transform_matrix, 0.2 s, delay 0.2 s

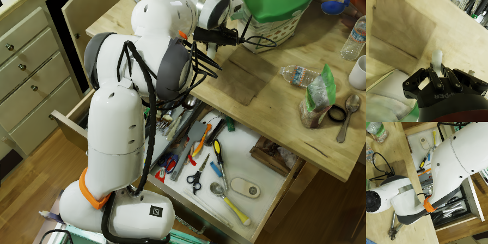R 688 -26 50, 8 2 -100, -17 99 1, 29. Camera -185 -219 1032, 48 17 -86, 33 -94 0
matrix: -0.983 -0.167 0.075 0.688 -0.165 0.986 0.024 -0.026 -0.078 0.011 -0.997 0.050; gripper: 0.029

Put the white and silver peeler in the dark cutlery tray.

matrix: -0.983 -0.176 0.054 0.682 -0.176 0.984 0.008 -0.030 -0.054 -0.002 -0.999 0.057; gripper: 0.000
